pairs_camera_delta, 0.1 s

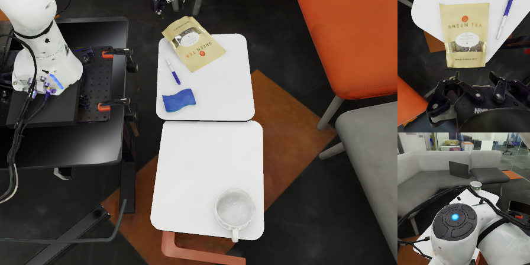R -105 -464 1350, 5 50 87, -82 51 -25, 88. Camera 1098, 0 -46 -89

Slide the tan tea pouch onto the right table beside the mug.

position x=+3 y=-20 z=+14 rotation rx=+1.1 ry=-2.9 rz=-0.7 grip=-1
